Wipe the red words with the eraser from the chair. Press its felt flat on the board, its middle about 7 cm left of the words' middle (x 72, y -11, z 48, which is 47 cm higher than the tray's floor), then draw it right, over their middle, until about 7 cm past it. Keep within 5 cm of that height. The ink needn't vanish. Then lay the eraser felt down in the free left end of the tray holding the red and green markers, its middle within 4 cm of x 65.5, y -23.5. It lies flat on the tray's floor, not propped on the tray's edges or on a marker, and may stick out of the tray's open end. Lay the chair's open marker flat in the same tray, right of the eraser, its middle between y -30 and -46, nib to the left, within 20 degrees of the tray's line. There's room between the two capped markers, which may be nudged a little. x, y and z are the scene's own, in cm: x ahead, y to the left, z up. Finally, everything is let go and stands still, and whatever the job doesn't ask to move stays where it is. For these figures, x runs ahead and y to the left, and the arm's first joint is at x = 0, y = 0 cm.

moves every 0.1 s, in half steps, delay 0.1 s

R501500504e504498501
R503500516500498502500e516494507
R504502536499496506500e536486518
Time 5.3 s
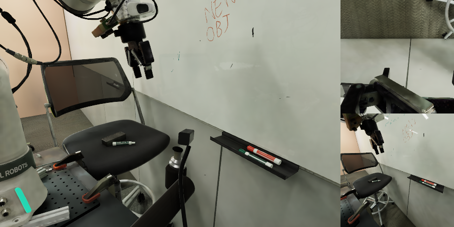C520 R478531409521598498450513586089e372440339

R509504561500496510500e560478532
R512508591498494514500e588470552
R512516616498494521500e612466572
R510526638494492525500e632468593
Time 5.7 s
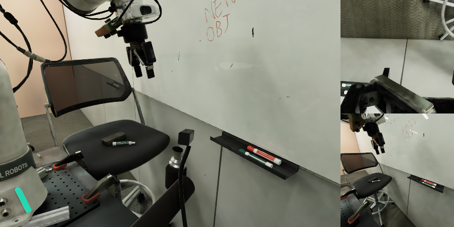C520 R478532416518598498447511584089e378438343

R507540655493492528500e644476615
R502554672491492530500e652488636
R494572684489492532500e653506654
R481590692485492533500e650526671
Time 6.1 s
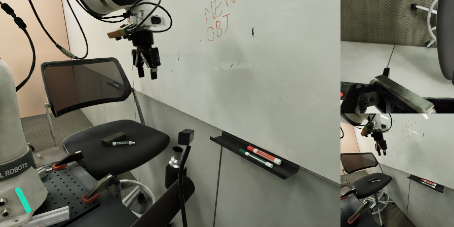C520 R477537437507600497441506580089e394435356

R467606697483490531500e640546683
R453624697483490531500e624568689
R438638692483490531500e607590692
R426648679481492530500e586608692
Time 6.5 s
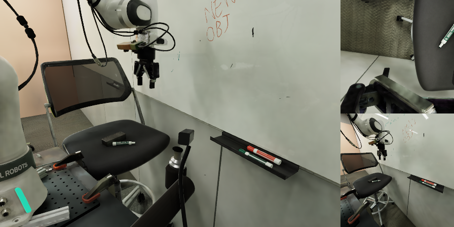C520 R470553464493599491435502576089e412440379

R417656663480492526500e565622684
R410658646480492524500e546634673
R402656627479492522500e527638656
R403650606479494518500e514640638
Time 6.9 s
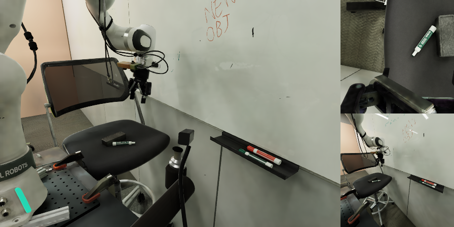C520 R455576487481596482430499571089e421455403

R406638588480494516500e502634617
R415622570484496513500e493622597
R428600553486498511500e489606575
R446574540489500508500e489584555
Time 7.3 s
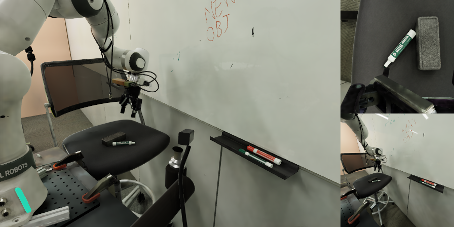C520 R439598498474593472426499567089e422472420

R466546528493500505500e492560536
R487518519494502503500e495534519
R498500511
R503490506
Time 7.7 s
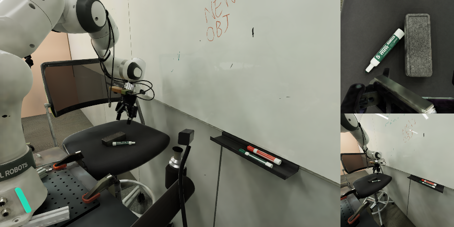C520 R433608502472591469425500566089e421481426

R503488504
R500490502
R498492500
R498494500
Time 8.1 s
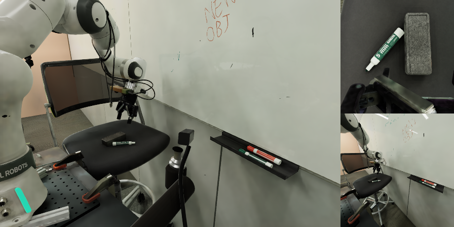C520 R434607502472591469425500566089e421482426

hold
hold
hold
hold
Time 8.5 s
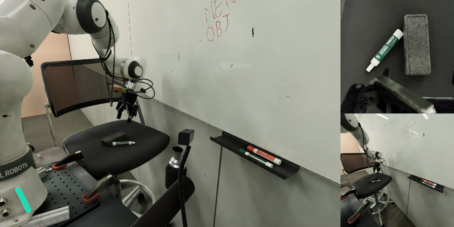C520 R433606502471590468426500567089e421482426

hold
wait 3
R486524490500498500491
R472550480500498500491
R463568472500496500492
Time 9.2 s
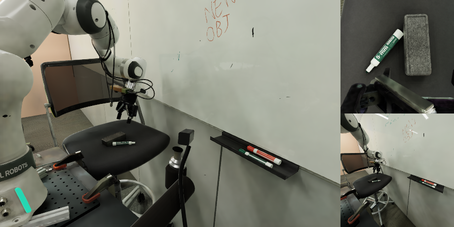C520 R433607502471590468426501567084e420483427

R465562476
R470558477
R476548480
R482540481
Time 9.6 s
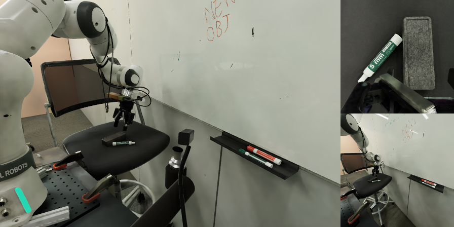C520 R428616499472590466425502566080e419485428

R485534482
R485528484
R486524488506498501500
R484520491506498501500
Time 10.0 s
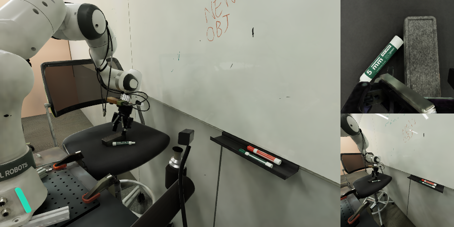C520 R427621497472590466425502566080e419486429

R484520491506498501500
R486518490
R486520490
R488514492
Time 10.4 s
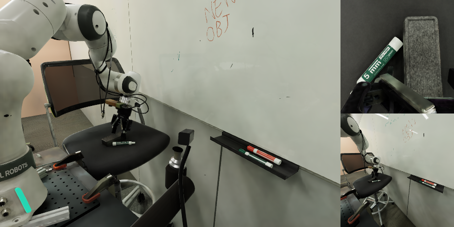C520 R426624496472590466425502566080e419487429

R489510494
R491504495
R491502497
R491502497
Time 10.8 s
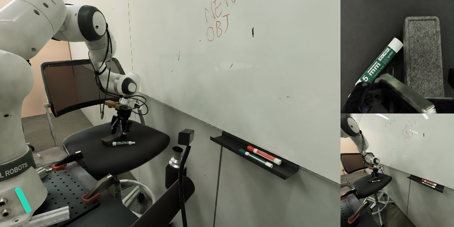C520 R426625495472590466425502566080e419488429

R493500495
R495496493
R499492494
R501488496
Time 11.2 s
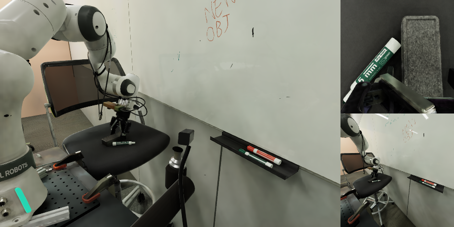C520 R424627495472591468425501566080e419487429

R502488498
R502490498
R502496498
hold
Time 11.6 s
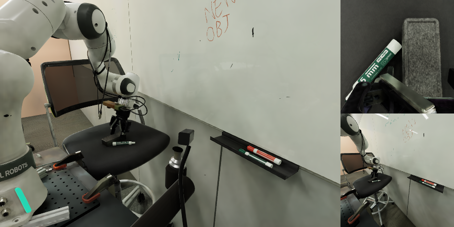C520 R425625495472591468424500566080e419486429

hold
R500504500
R498504502
R501502504
R501502504
R501502504
R501502504
R501502504
R501502504
R501502504
R501502504
R501502504
R501504504500500498460
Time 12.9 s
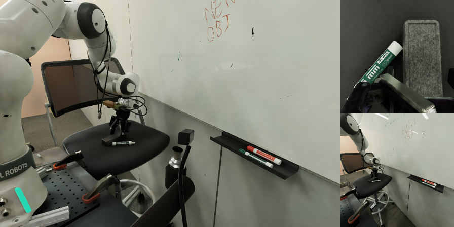C520 R424625494472591468425500566080e419485428

R500504502500500498460
R500504502500500498460
R500504502500500500460
R500504502500500500460
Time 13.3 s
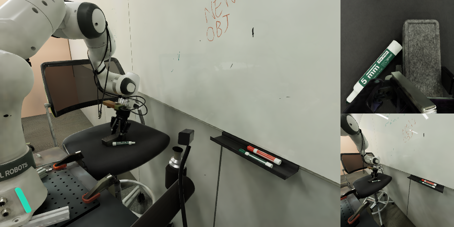C520 R425625494472591468425500566054e419485428

R500504500498500500460
R500504500498500500460
R500504500498500500460
hold
